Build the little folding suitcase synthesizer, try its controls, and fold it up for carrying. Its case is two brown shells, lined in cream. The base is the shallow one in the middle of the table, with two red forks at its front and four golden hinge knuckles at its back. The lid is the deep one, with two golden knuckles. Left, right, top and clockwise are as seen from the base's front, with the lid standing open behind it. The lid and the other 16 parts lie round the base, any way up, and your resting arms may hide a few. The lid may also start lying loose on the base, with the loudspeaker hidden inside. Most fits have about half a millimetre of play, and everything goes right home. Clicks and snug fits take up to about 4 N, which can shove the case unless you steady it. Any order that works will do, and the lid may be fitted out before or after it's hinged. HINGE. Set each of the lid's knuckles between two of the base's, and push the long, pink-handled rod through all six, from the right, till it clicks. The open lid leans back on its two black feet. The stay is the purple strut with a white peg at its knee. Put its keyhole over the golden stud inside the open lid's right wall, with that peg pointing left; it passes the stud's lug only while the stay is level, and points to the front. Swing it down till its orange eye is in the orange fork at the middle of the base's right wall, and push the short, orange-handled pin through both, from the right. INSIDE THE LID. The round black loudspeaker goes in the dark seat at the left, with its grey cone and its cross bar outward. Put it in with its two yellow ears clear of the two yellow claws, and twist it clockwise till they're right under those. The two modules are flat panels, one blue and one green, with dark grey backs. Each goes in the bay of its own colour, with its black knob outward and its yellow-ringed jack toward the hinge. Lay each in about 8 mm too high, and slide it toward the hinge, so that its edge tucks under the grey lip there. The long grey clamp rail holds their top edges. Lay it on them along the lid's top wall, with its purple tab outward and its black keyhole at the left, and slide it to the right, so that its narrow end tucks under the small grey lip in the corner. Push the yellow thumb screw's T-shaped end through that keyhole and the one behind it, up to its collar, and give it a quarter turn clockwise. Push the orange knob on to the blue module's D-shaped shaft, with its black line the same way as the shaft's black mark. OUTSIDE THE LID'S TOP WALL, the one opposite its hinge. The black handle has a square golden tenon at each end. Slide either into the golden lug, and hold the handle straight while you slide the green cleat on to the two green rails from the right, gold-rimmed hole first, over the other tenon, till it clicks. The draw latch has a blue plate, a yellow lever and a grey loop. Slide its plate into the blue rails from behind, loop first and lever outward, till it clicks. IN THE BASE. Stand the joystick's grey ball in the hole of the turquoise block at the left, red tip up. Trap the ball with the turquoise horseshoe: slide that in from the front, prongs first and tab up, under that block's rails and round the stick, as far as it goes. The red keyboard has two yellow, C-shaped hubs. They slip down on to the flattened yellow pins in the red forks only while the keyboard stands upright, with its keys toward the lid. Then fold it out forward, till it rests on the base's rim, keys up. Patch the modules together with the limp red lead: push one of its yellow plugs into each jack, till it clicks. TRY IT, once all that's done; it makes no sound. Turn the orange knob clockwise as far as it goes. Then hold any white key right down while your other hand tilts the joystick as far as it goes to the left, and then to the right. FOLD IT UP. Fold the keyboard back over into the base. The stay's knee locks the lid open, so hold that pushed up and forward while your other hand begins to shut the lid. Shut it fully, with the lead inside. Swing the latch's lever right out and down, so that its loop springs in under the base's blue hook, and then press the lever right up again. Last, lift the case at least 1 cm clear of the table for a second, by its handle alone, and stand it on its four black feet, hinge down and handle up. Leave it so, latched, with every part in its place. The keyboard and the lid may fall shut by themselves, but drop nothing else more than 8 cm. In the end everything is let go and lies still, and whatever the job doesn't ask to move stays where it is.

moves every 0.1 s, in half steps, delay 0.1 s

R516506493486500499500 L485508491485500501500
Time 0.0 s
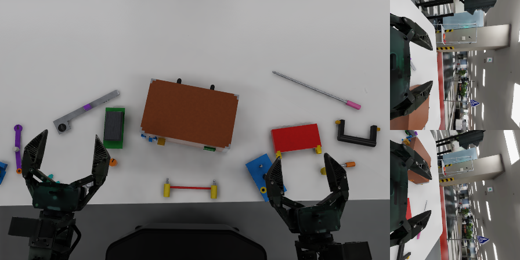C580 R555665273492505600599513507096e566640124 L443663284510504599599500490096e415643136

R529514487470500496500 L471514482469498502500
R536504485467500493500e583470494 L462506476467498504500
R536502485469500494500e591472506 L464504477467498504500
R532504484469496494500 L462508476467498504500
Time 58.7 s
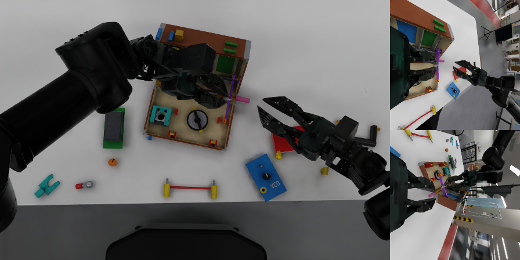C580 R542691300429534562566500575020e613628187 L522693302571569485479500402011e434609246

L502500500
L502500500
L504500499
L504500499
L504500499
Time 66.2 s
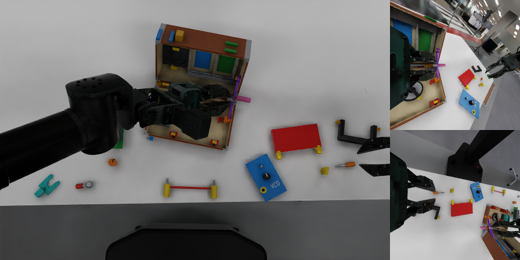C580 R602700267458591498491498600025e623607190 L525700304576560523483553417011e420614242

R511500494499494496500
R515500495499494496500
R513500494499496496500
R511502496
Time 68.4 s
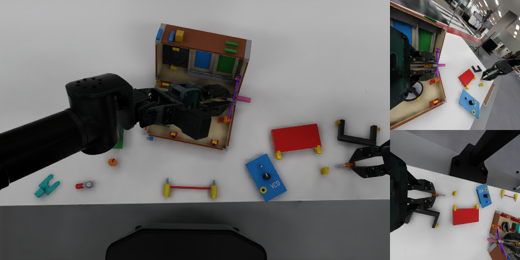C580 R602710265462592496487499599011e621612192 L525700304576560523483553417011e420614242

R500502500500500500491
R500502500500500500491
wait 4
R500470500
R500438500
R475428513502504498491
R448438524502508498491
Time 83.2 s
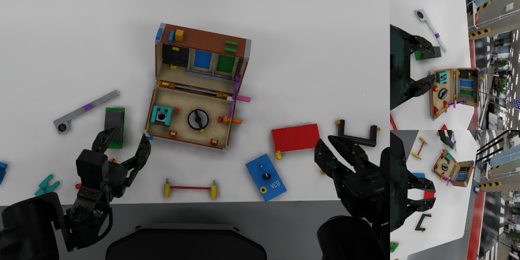C580 R567665274483571569597500524018e562659176 L463700284518559578598496480063e381619206

Re489502496 L467500489489484504500
Re489502496 L473500495491486506500
L477502493491490506500
L484498497495492503500
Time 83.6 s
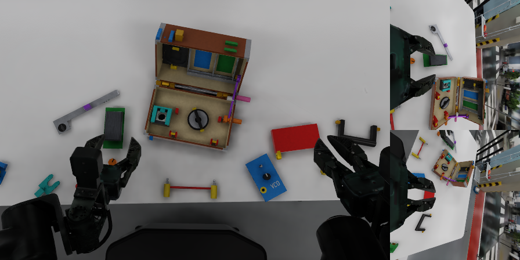C580 R567665274483571569597500524018e561659176 L457701281509566575600498490063e381618206

L484500497495492503500
L484502497495494503500
L486500497495494503500
L484500497495492503500
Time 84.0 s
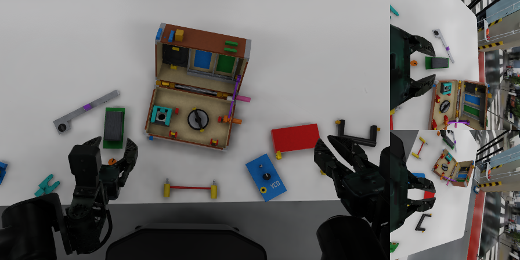C580 R567665274483571569597500524018e561659176 L454701280502569572600500496063e380618206

L490498500
L496498501
hold
hold
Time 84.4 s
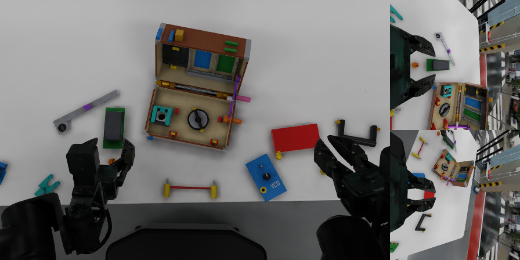C580 R567665274483571569597500524018e561659176 L453701280501570571600501498063e381618206

hold
L499514516499500504500
L499524524
L501522527502500502500
L498518522
L500516518500500502500
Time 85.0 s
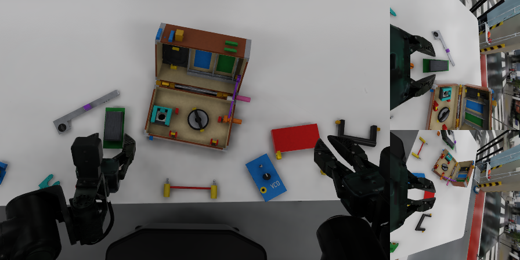C580 R567665274483571569597500524018e561659176 L452704284499570571600503498063e382619208

L501512515
L502510513
L500512512
L500512512
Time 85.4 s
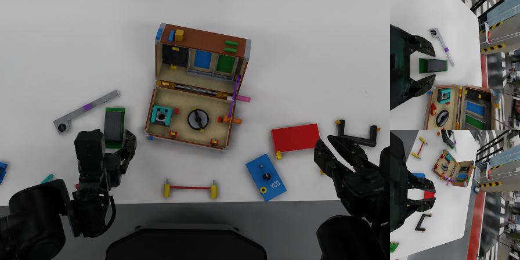C580 R567665274483571569597500524018e561659176 L452707287499570571600504498063e384620210

L502512513
L501506506
L502502502502500502460
L502502500502500502460
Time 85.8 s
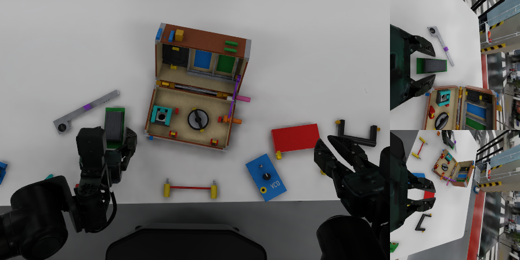C580 R567665274483571569597500524018e561659176 L452708288498570572600504498056e385621210

L502502500500500500460
L498504500498500500460
L498504498498500500460
L498502498500500500460
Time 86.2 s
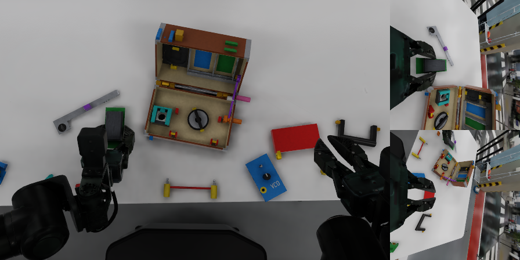C580 R567665274483571569597500524018e561659176 L453708288498570572600504498048e385621211

hold
hold
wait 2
R479500502507488505500 L500472500
R458500506514478513500 L500442500
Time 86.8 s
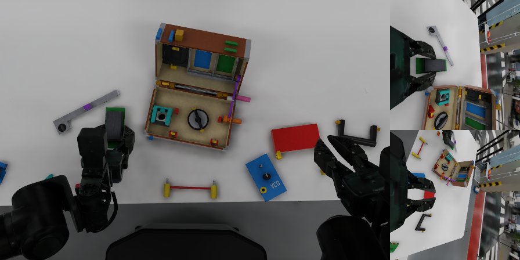C580 R564665275479569569596501529018e560659174 L452708287498571571600504499048e384620210

R474496499513486509500 L506442509
R476498497511486508506e491498462 L520438512502504488490
R461498502514478511506e509496457 L532434504498506481490
R478498500511484506505 L524440511501504484490
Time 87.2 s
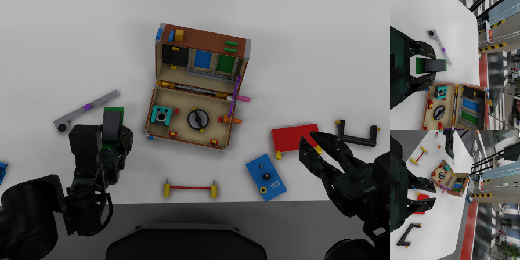C580 R555664276462559571590505543022e557659167 L454697287504572569600498497048e381616209

R476500499511484508505 L537454511498506477490
R456498504516476513500 L548466503494508468490
R457504502518474514506e515494464 L551458508497508465490
R459506502516474513505 L549460508495506464490
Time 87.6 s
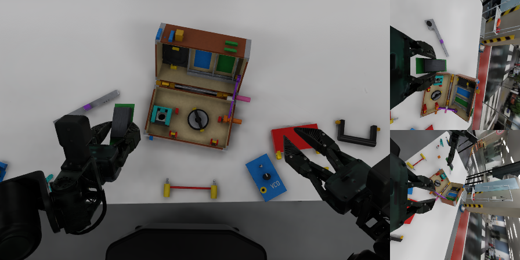C580 R547663277448549570582507557026e557658161 L462691287520573566598480493048e379612208

R458508504516472513506 L551460508495506464490
R452504505517472516500 L551458510497508463490e494500489
R452504507515472515500e541496498 L549462508497508465490e496502489
R452504507516472513500e554496507 L544468505492506466490
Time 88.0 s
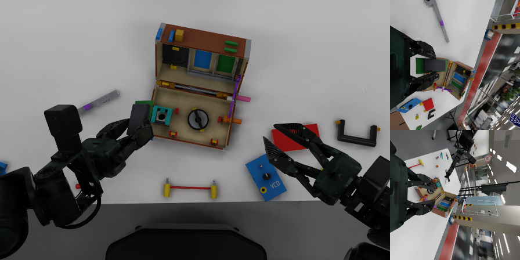C580 R537662278429533562568506573032e559658159 L473685287543567561588454489048e377611206

R454508505516472511500 L548468503493508464490
R448504506518470514500 L546466507495508464490
R445502508517470516500e544498537 L546470505494508466490
R447502508517470516500e553494543 L550468504494508466490
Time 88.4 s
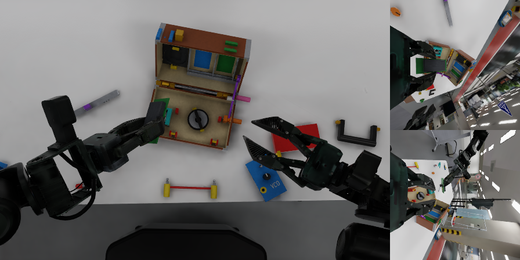C580 R526662280414516549550501587032e565658163 L483679287563556554572432488048e377611206

R471510502507482505500 L553468502493508464490
R489506502 L550468504493508464490
Re537490497 L550470504492508466490
Re545486497 L550470504492508466490
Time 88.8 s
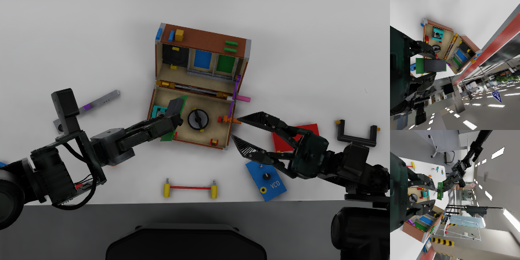C580 R521661281409509541541499591032e572657168 L495672287580539546548413489048e380614208

R499508494 L530482502498504479490e515524505
R497506495 L526484503497504483490e516524503
L533478500496506477490
Re537488499 L534476505496506477490
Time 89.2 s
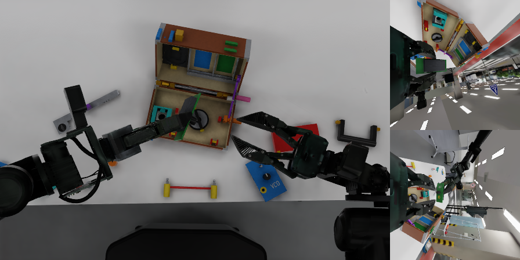C580 R521662280409510541541498591032e576656167 L501669287586528542534407490048e382618209

Re541486498 L520490502498502487490
R501504496 L516488503500502490490
L518486502498502487490
L520486502498502489490
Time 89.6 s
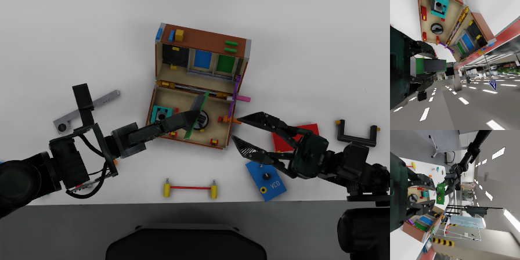C580 R521662280409510540541499591032e580654167 L505666287590518540523403492048e385621211

L518488500498504489490
Re522492500 L516486501500504490490
Re520492500 L516488503500502490490
L516486501498502489490
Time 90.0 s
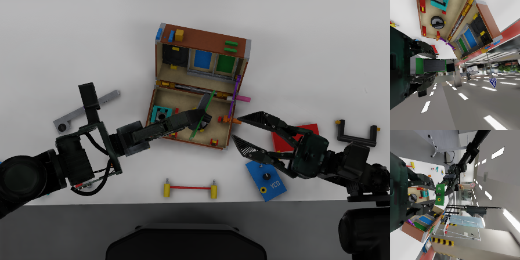C580 R521662280409510541541499591032e581654167 L508665287592513538517402493048e387622212

L512492500
L506494501
L504494501
L504494501
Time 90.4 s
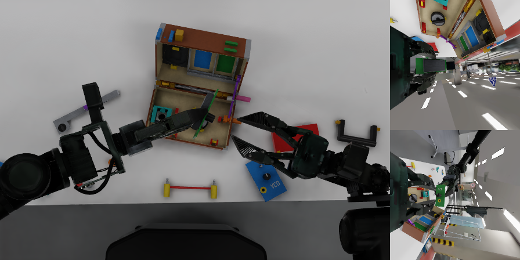C580 R521662280409510541541499591032e582653167 L509664287592511537514401494048e388623213

L504492501
L504494501
L504494501
L502496500
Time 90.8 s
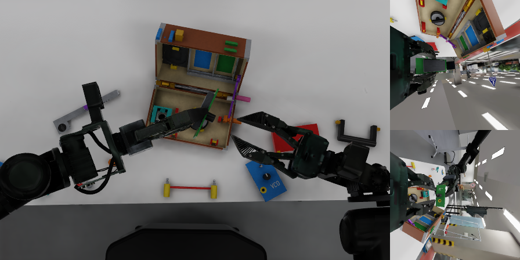C580 R521662280409510541541499591032e582653167 L509664287592510537513401494048e388623213

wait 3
R480504508
R467506514500502502500
R465504513
R471504511500502502496
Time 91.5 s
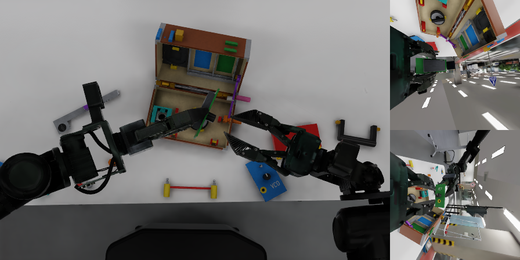C580 R516663282409510541541499591032e581654169 L509664287592510537513401494048e388623213

R475502511e504500509
R478500508e508498510
R483502505
R487500506
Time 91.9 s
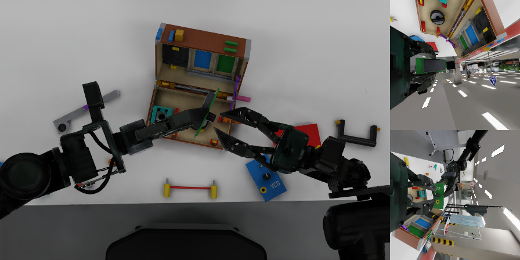C580 R512664284410509542542500591029e580654170 L509664287592510537513401494048e388623213

R489500506
R486500507
R486500507
R489500506e509496508
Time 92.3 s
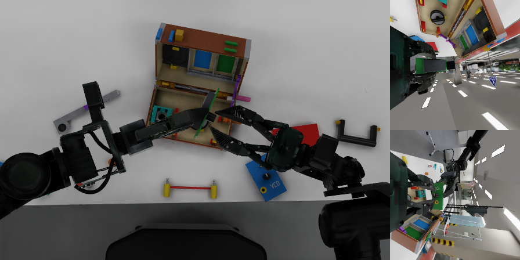C580 R510664285410509542542499591029e580654171 L509664287592510537513401494048e388623213

R493498505500500500472e511496504
R498500502500500498472
R500498502500500500481
R498498498500500500486
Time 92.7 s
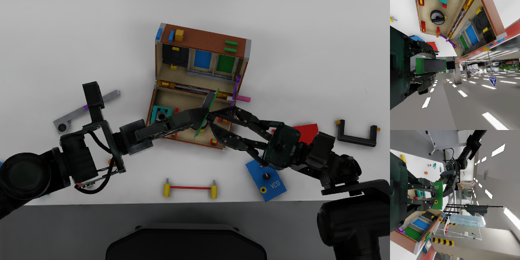C580 R510664286410509543543500590016e581654172 L509664287592510537513401494048e388623213

R498498498500500500486
R498498500500500500486
hold
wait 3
L500500500500500500515
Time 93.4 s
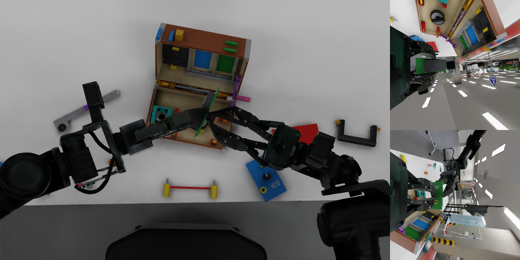C580 R510664286410510543543500590016e581654172 L509664287592510537513401494048e388623213

L500500500500500500515
L500500500500500500513
L500500500500500500506
hold
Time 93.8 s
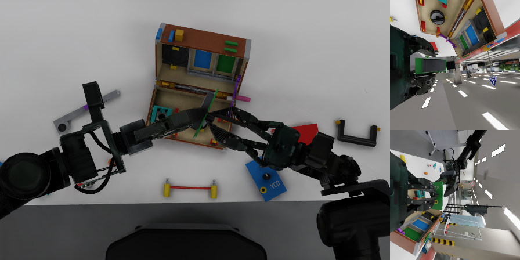C580 R509664285410509542543500590016e581654172 L509664287592510537513401494061e387623212

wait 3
L474498489
L445496479
L449500482
L457512491509502508490
